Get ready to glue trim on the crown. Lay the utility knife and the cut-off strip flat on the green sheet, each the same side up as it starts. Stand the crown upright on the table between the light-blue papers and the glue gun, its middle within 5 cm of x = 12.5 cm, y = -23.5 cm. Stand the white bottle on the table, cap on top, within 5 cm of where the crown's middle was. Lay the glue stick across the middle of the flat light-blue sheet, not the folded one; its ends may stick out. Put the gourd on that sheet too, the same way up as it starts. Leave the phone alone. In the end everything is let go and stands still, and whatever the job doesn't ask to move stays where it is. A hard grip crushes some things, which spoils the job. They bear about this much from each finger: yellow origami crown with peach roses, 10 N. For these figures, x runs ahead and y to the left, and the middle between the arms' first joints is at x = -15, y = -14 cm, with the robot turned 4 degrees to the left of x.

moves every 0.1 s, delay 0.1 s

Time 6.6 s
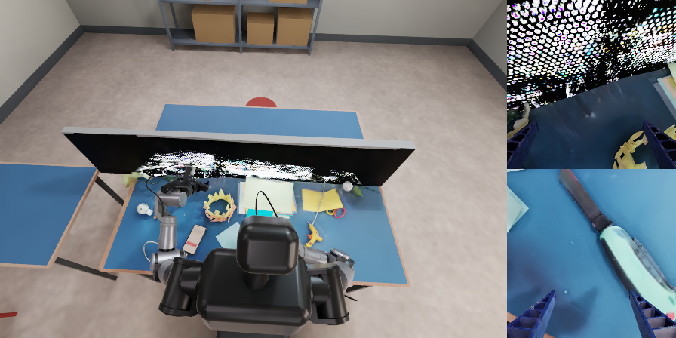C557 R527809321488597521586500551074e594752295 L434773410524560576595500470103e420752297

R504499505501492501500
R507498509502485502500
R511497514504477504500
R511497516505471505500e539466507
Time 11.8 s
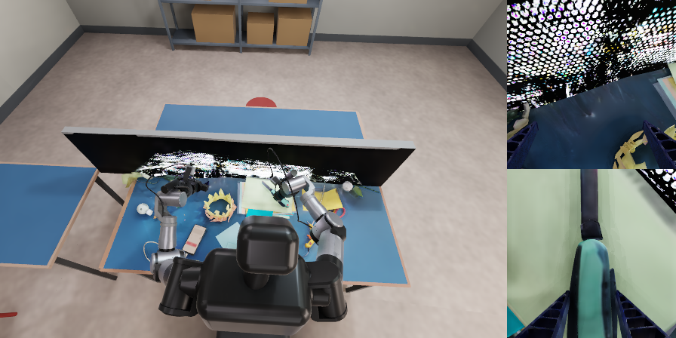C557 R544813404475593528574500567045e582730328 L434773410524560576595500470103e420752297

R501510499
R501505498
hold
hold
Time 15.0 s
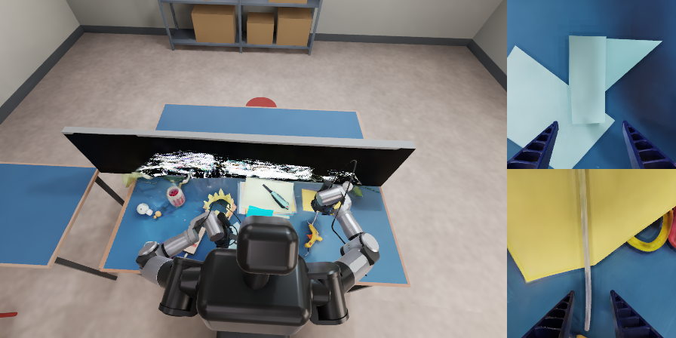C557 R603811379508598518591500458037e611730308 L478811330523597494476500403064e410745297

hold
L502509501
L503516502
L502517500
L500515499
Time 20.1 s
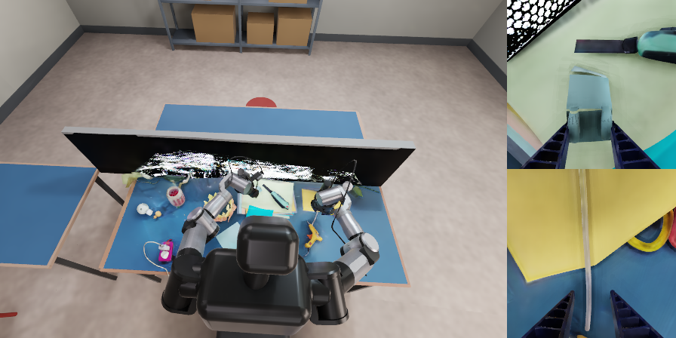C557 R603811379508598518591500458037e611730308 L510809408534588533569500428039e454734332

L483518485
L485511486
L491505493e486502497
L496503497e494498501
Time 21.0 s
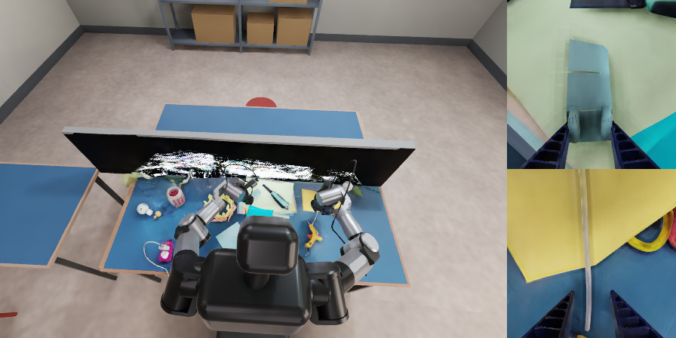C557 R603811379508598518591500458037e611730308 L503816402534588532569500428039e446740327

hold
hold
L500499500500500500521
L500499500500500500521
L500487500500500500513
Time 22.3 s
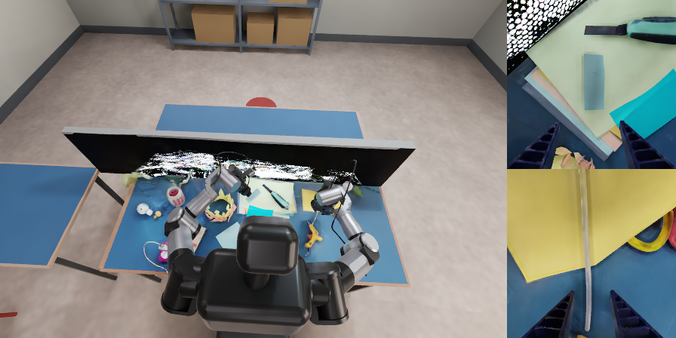C557 R603811379508598518591500458037e611730308 L497785401532589531570500428059e435730331

L447482491500499504500
L439494489499498506500
L440496489499499505500e467498481
L440497488499499505500e467497479
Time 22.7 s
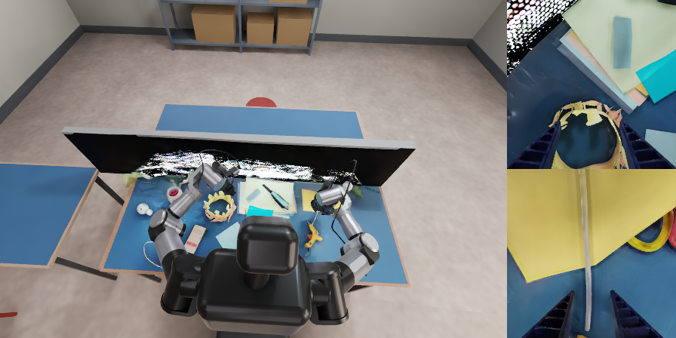C557 R603811379508598518591500458037e611730308 L474778397525592531571505430059e420726326

L439497488499499504500
L439497488499499505500
L438498488499498505500
L440498488498499505500
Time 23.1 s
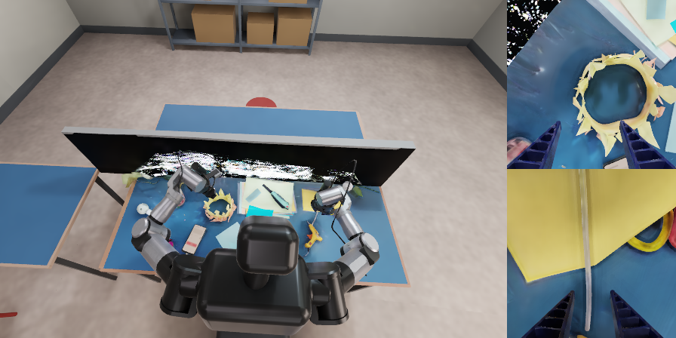C557 R603811379508598518591500458037e611730308 L449777391518594530571508430059e407723317

L439498489499499505500
L438497489499498505500
L437498488498498505500
L438498489499498505500
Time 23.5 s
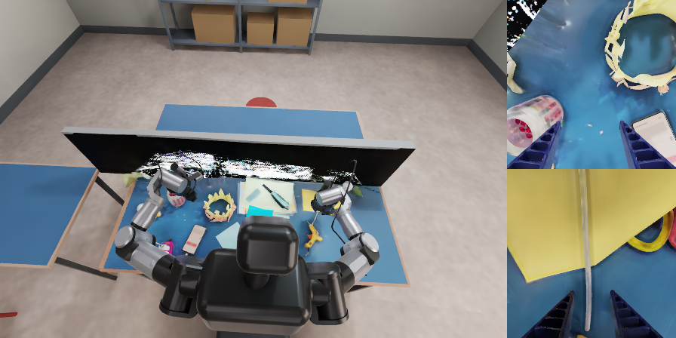C557 R603811379508598518591500458037e611730308 L424776386511595528571512431059e398717308

L438498489499498505500
L438498488499498504500
L437497488499498504500
L437500488498498505495
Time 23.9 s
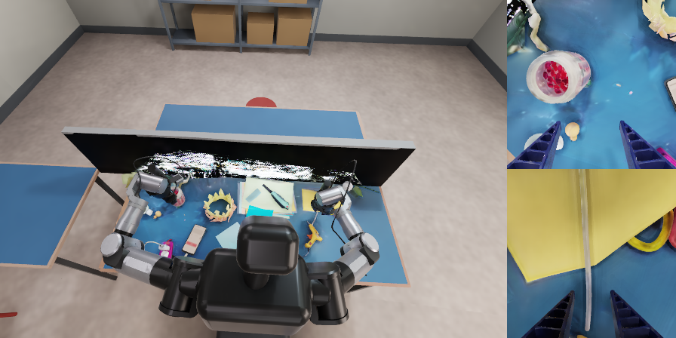C557 R603811379508598518591500458037e611730308 L399775381504596527571516431059e392711300

L438502488498498506495
L446515489499498505500
L454526491499498504500
L470538492
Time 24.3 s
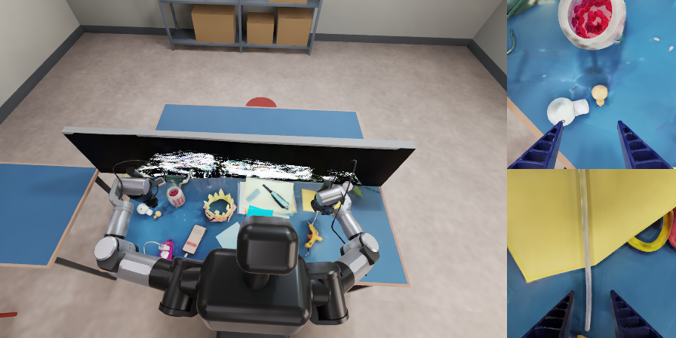C557 R603811379508598518591500458037e611730308 L375778376496597525570521432054e390709297

L482543495
L493547496
L497547498
L501539499
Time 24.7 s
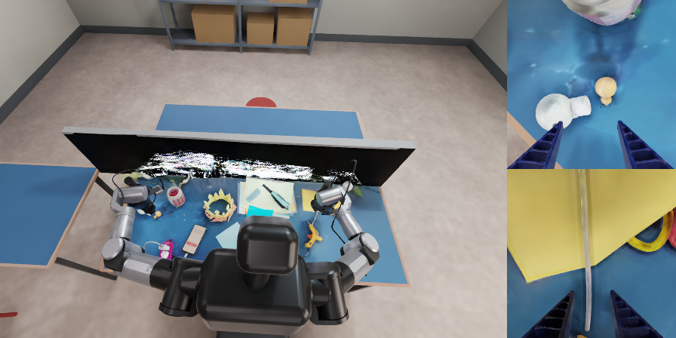C557 R603811379508598518591500458037e611730308 L368796375494597524571521432054e392717298

L500532499
L500516500
L501505500
L500500501
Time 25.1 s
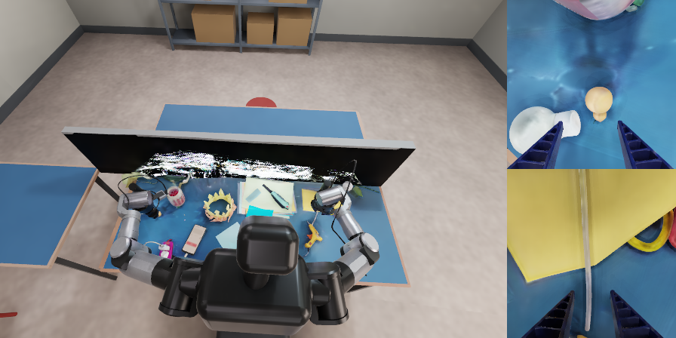C557 R603811379508598518591500458037e611730308 L369807374495597524571520432054e395722299

hold
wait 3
R497508499
R494515498
R496518497
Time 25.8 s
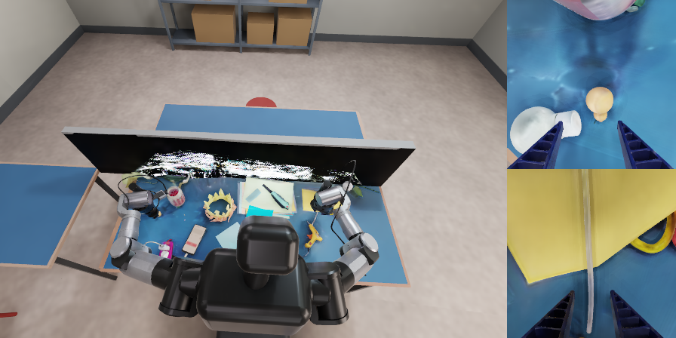C557 R601813379508598519591500459037e611730308 L368806374495597524571520433054e395722299

R500516497
R501514498
R501512498
R501507498500501499464
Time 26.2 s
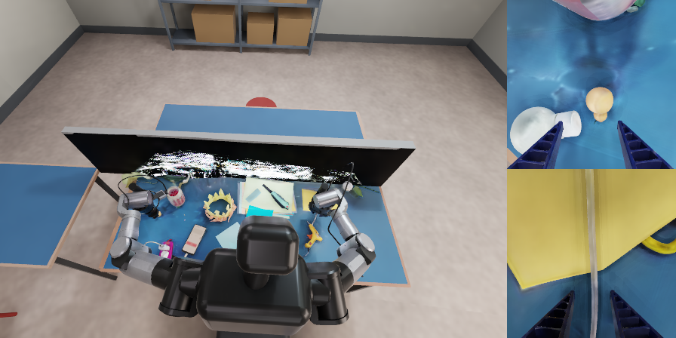C557 R601818379508598519591500458037e609733308 L368807374495597524571521432054e395722299

R501503498500501499464
R500502498500500500478
R500502498
R501502498
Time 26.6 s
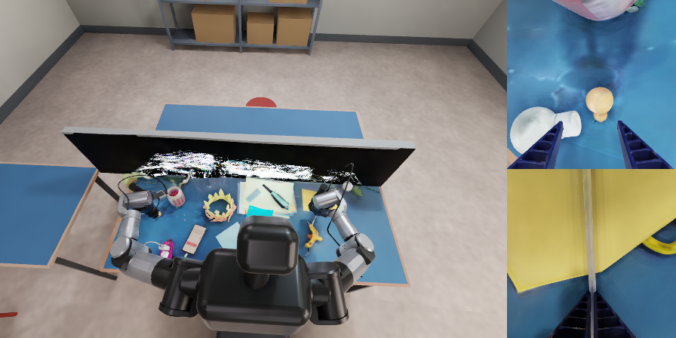C557 R601819379509598519591500458005e609733308 L368807374495597524571521432054e395722299

R501502498
R501489498
R501477498
R501466501
R500462503
R500475504
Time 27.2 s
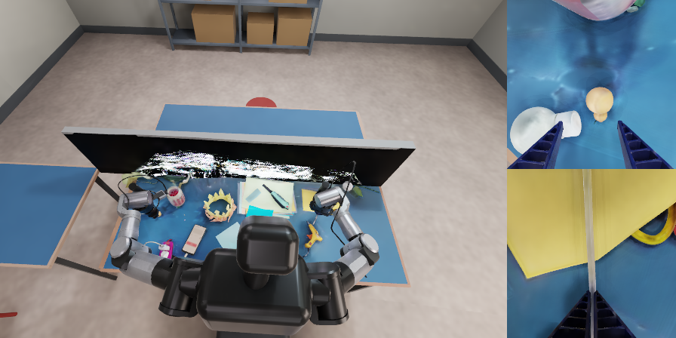C557 R601810378509598518591500458005e611730307 L368807374495597524571521432054e395722299

R500491503
hold
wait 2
R492499498500492500496
R483500495499485500496
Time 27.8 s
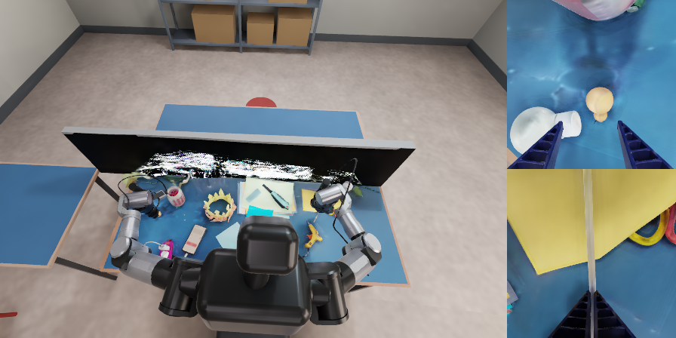C557 R600806378508598519592500460005e613728307 L368807374495597524571521432054e395722299

R470501491499476500496
R462501489499469499496
R458501488500466500496
R457501488500466500496
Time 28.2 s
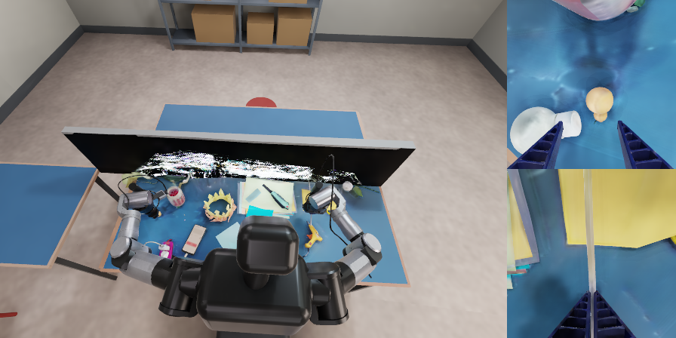C557 R588806375502598520600499496005e613729307 L368807374495597524571521432054e395722299

R457500488499466500496
R456500489499465500496
R457499490500466500496
R458500489500466500496
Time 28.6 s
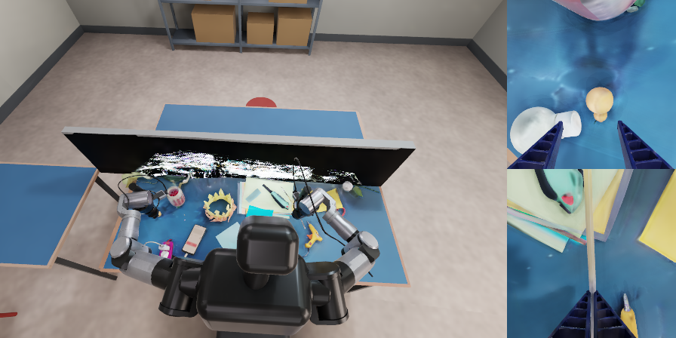C557 R571806369492598517589499545005e611729309 L368807374495597524571521432054e395722299

R459500490500465500496
R461500490500466500496
R462500490500466499496
R463500490499466499496e481505514
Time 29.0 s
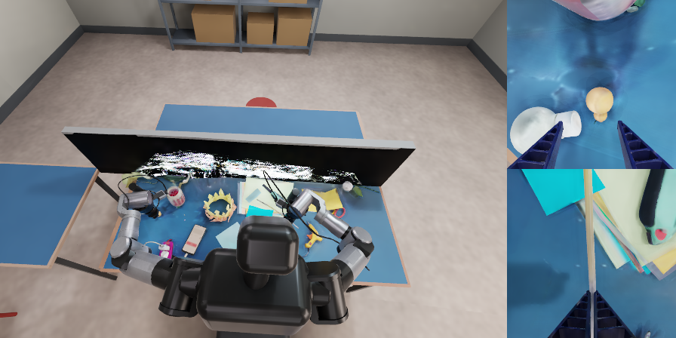C557 R555807365485598511556499583005e606730313 L368807374495597524571521432054e395722299

R454499488499474500496e475509515
R446500486500483500496
R440500485500484500496
R440500484500485500496
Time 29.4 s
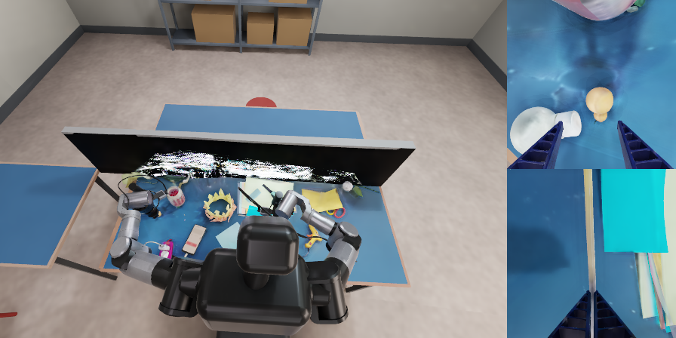C557 R535807359483598505524500597005e595733319 L368807374495597524571521432054e395722299

R441500485500484500496
R442500484500483500496
R446502487500483500496
R450505487500482499496
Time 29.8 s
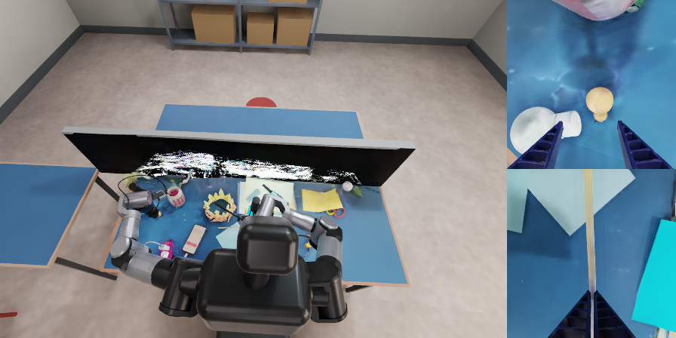C557 R511807351482598500500500600005e579735325 L368807374495597524571521432054e395722299

R464511491500490499496
R475516495
R490521499
R496523499
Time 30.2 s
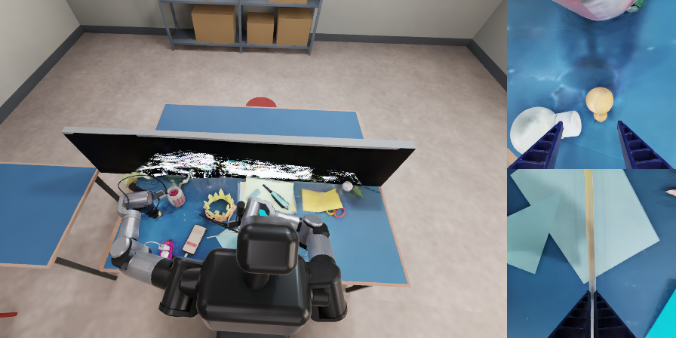C557 R497812348483599498488500599005e566737326 L368807374495597524571521432054e395722299

R501520499
R500516498e499500500
R500509500e500497502
R501502502
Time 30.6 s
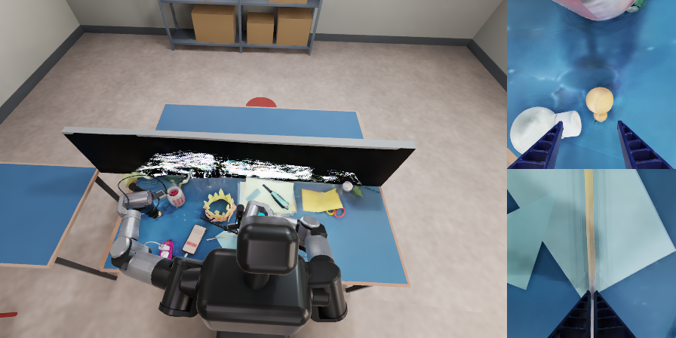C557 R496819347483598497488501599005e564738325 L368807374495597524571521432054e395722299

R501500502
hold
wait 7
R500499500500500500526
R500498500500500500526
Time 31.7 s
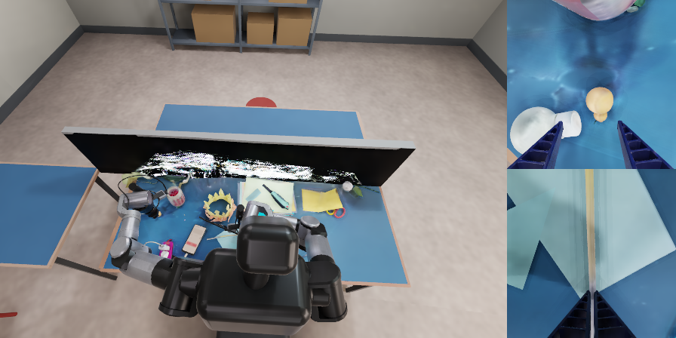C557 R497819348483599498488500599008e565737325 L368807374495597524571521432054e395722299

R502486500500500500519
R505473500
R521468503501503502506
R538470505501507502506
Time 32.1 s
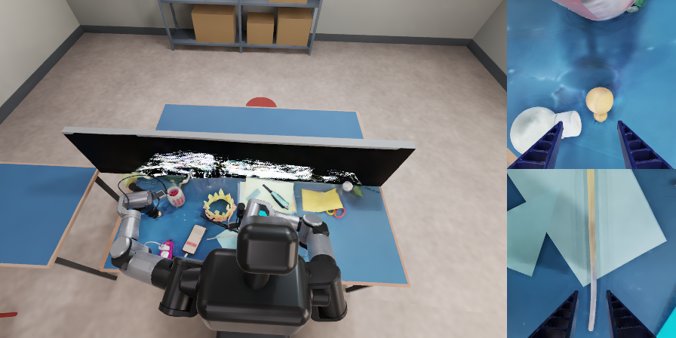C557 R500812348483599498489500599030e569735326 L368807374495597524571521432054e395722299

R553479505501510502510
R555485504501512503507
R560490503500512503510
R558490503500511503507
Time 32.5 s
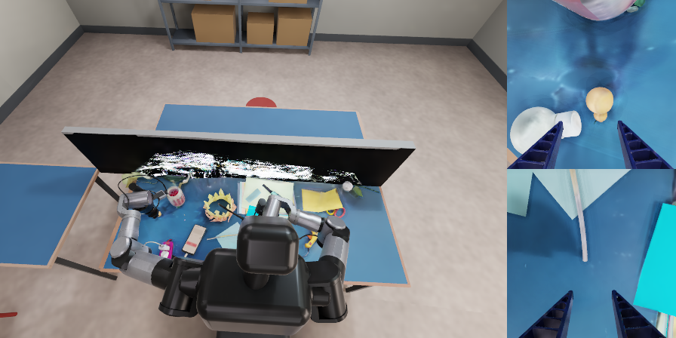C557 R521804351480598502505499600041e590732322 L368807374495597524571521432054e395722299

R560491504501512503510
R559491505501512503507
R560491505500512502510
R560491505500512502507
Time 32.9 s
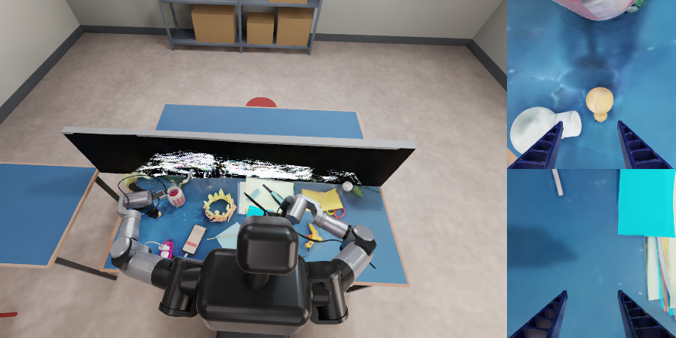C557 R547801354477597506522499598053e610725311 L368807374495597524571521432054e395722299

R561492505501512502510
R561492505501512502507
R562492506501512502510
R563491506501513502507
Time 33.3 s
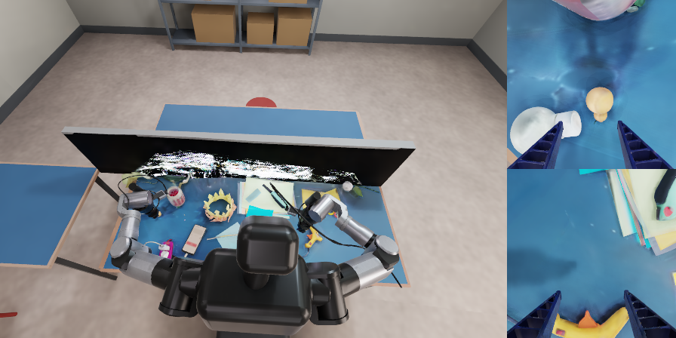C557 R571797357476596511538499592065e623716299 L368807374495597524571521432054e395722299

R563492506500513502510
R562492506500513502507e510487478
R553493505501511501508e507492483
R544495503500509501505
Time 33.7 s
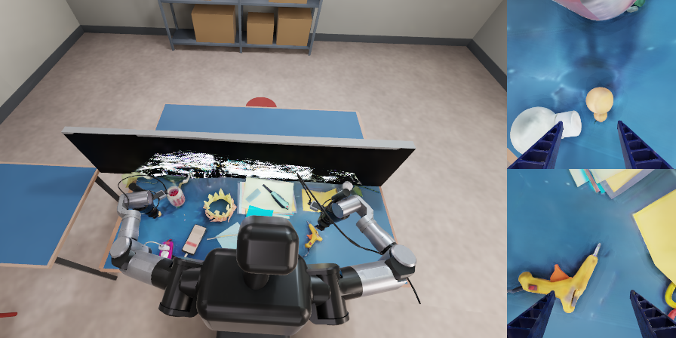C557 R596793360475595516553499585076e629708290 L368807374495597524571521432054e395722299

R523498502500505501500
R509500501
hold
hold
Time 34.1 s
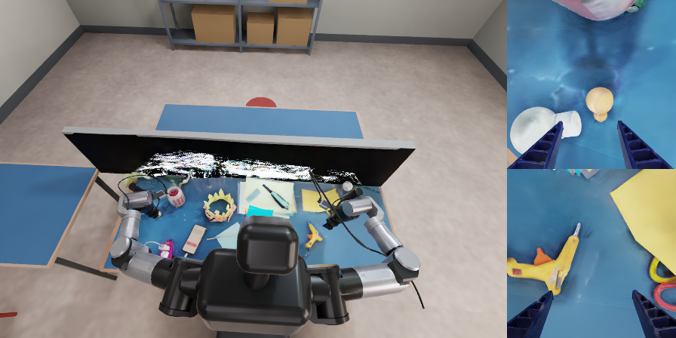C557 R605792361475595518559500581079e630707288 L368807374495597524571521432054e396723300

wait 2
L503509502
L506518504
L505523502
L501521500
L499517499
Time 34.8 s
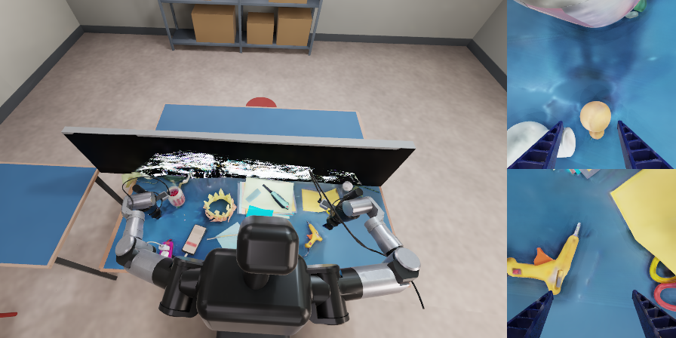C557 R605792361475595518559500581079e630707287 L370813376495597524571521432054e398726302

L499513499
L499507499500499500460e500498502
L500502499500499500460e498496500
L498499499500500501460
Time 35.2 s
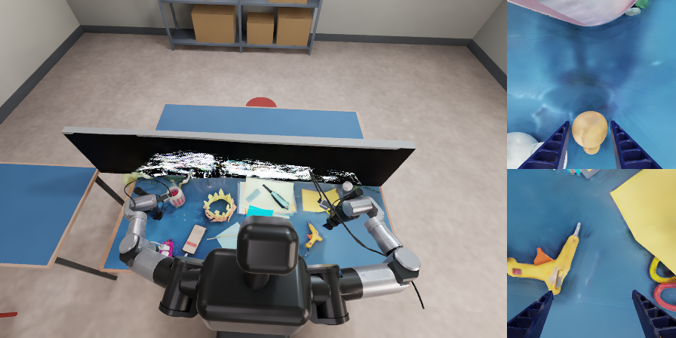C557 R605792361475595518559500581079e630707287 L370818376495597524571520433036e400727303

L500500500500501500469
L499500498500500500469
L499500499500499500469
L499487500
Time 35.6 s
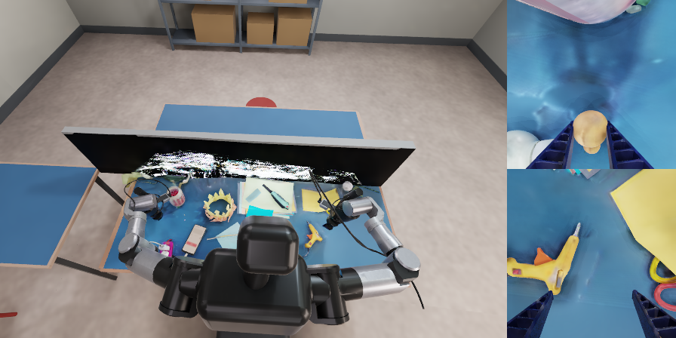C557 R605792361475595518559500581079e630707287 L370818376495597524571521433031e399726303

L500473500
L499463501
L501461500
L501476500
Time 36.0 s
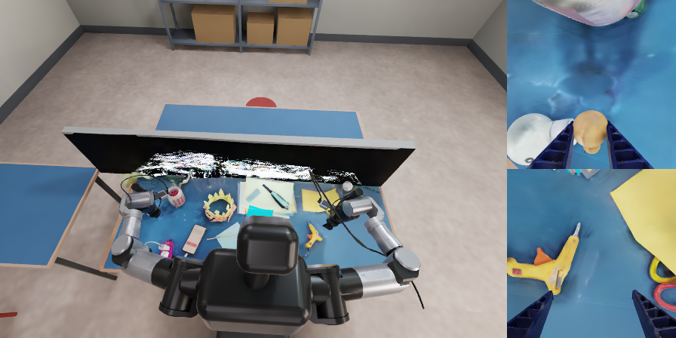C557 R605792361475595518559500581079e630707287 L370807375494597524572521433031e395722300

L501493501
L501501499
hold
hold
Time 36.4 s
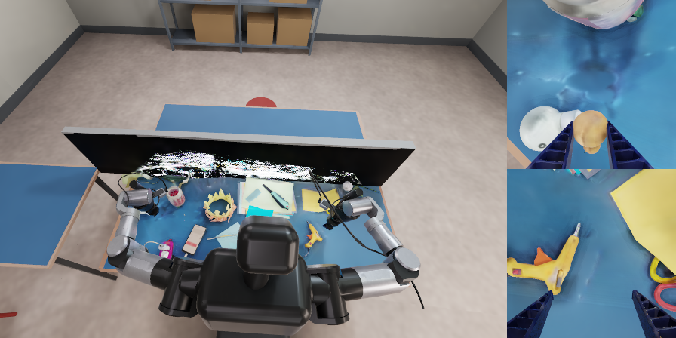C557 R605792361475595518559500581079e630707287 L370803376494597524571521433031e393718299

hold
L504488499
L507475499
L525471498
L543475494500498500490
L556484491500498500490
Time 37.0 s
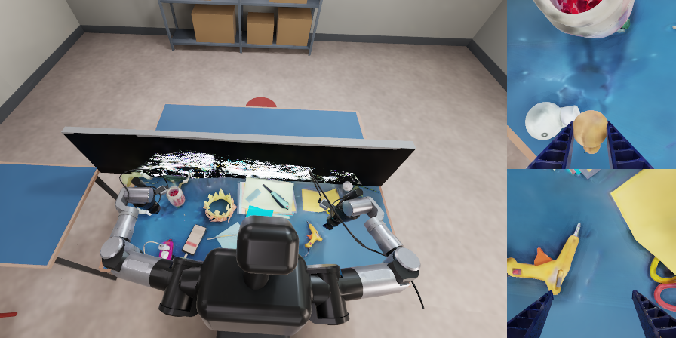C557 R605792361475595518559500581079e630707287 L377794374494597524573520435031e391714296

L559488491500498501490
L563492489500498500490
L563492490500498500490
L564493491500498500490
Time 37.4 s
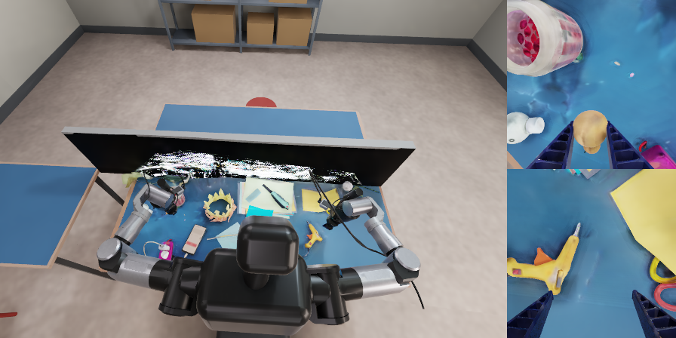C557 R605792361475595518559500581079e630707287 L400789371492597523577521440031e391713295

L564492491500498500490
L564492491501499500490
L564492492501499500490
L564492491500498499490
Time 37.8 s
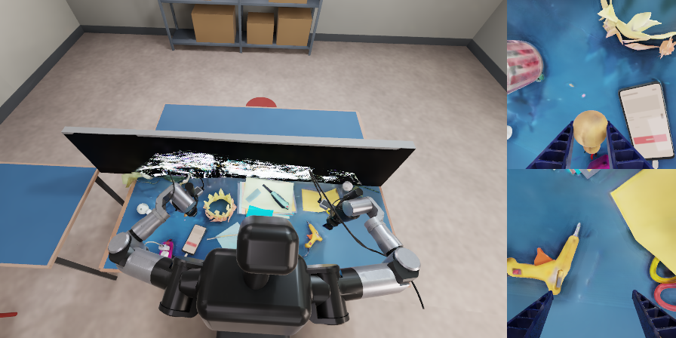C557 R605792361475595518559500581079e630707287 L426786367491597523580521444031e396719302

L564491491501498499490
L563492491501498500490e531505536
L563492491500498500490e536501539
L561492491500498501490
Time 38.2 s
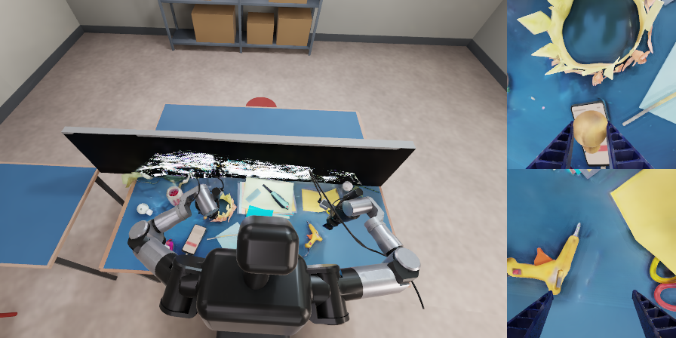C557 R605792361475595518559500581079e630707287 L452783363490597522583520448031e408725316

L562494491501497500490
L555504492501497500490
L548513493500497501490e540498522
L533525494e528502512
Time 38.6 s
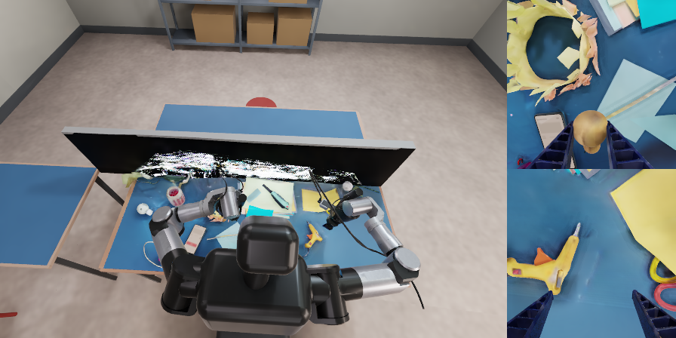C557 R605792361475595518559500581079e630707287 L476783360489597522586520453031e424725329

L521531498
L508537498
L503540497
L499541498e500504498
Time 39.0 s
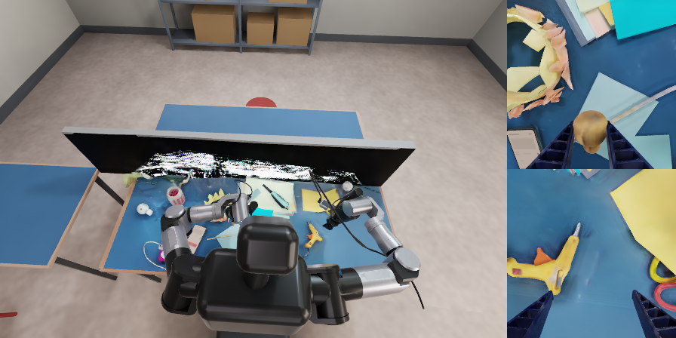C557 R605792361475595518559500581079e630707287 L484796360489597522586521454031e432728331

L499541498e501503499
L497534501
L498530499
L500522498
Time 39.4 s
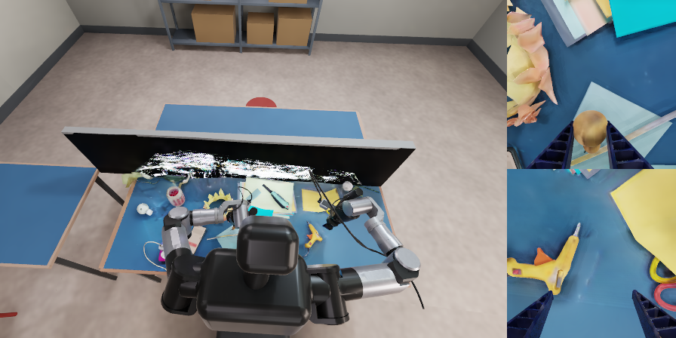C557 R605792361475595518559500581079e630707287 L484811359489597522586521454031e433731330

L499517498
L500509499
L499504499
hold
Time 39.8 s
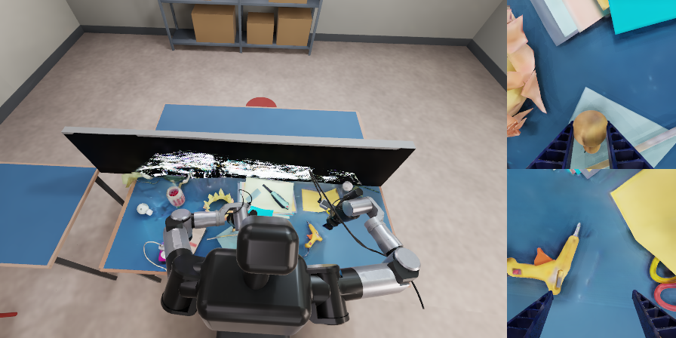C557 R605792361475595518559500581079e630707287 L484817359488597522586521454031e433733329

hold
L500500500500501500514
L500500500500501500513
L500488500500500500511
L500476500
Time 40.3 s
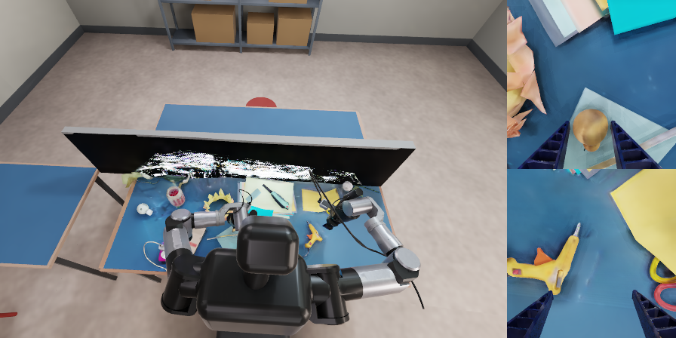C557 R605792361475595518559500581079e630707287 L484816359488597521586521453042e433733329

L501461504
L500454504
L495452510e489467512
L490453514e486463512
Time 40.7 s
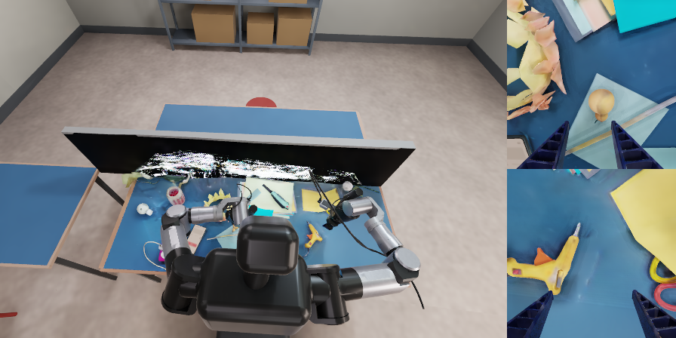C557 R605792361475595518559500581079e630707287 L483801359488597521586520453042e430726331

L481456524501506497500
L476459528499513494500
L468465535498513493496
L466470538498512493500
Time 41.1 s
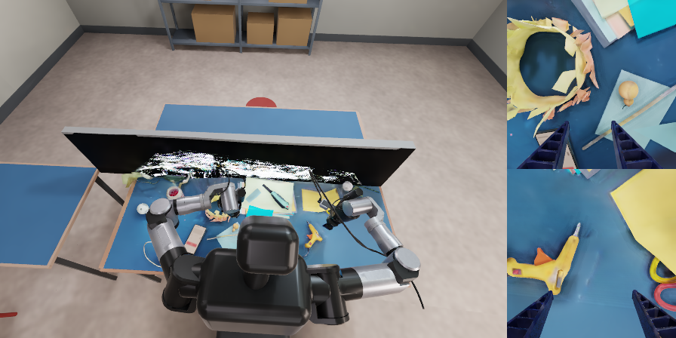C557 R605792361475595518559500581079e630707287 L474785368496598520580515442042e420713332

L462474540499510493495
L461477539498510493500
L461482539498512493495
L461486540498513492500
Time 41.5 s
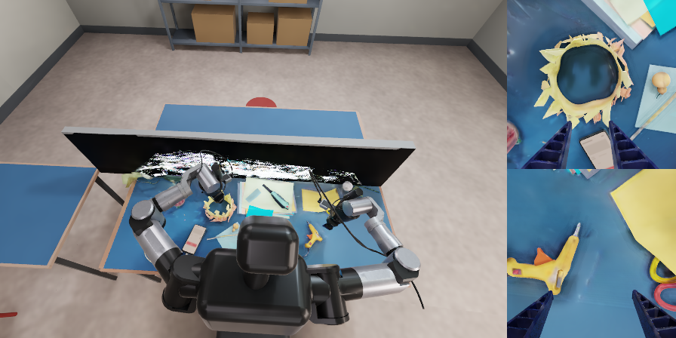C557 R605792361475595518559500581079e630707287 L459775383509598515568505427037e411705327

L469501532498507495500
L477514524499501498500
L491524511
L495527504
